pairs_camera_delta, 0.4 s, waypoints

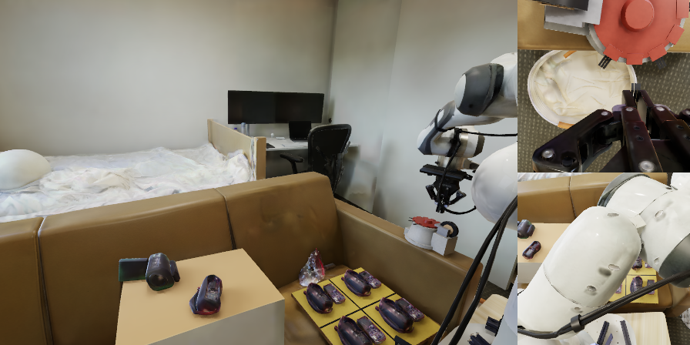R 716 144 990, -5 97 24, -52 -23 82, 7. Camera 776, 0 -96 -28

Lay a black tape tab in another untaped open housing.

position x=-29 y=-28 z=-38 rotation rx=+0.0 ry=-0.2 rz=-0.5 grip=-7
